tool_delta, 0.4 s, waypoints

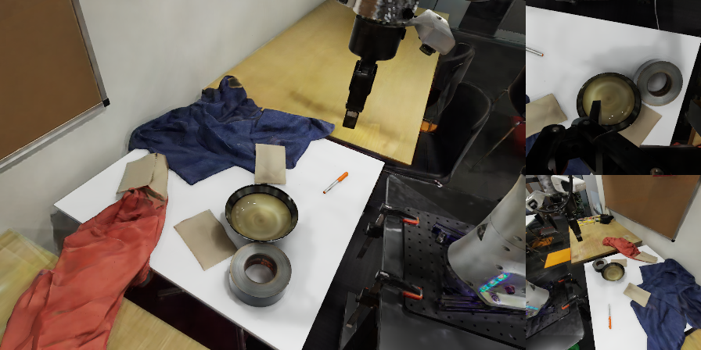R 191 311 498, 0 100 -7, -34 -6 -94, 82. Camera 731, 6 69 72, 100 -9 0

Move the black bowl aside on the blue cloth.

R441448585485500492495
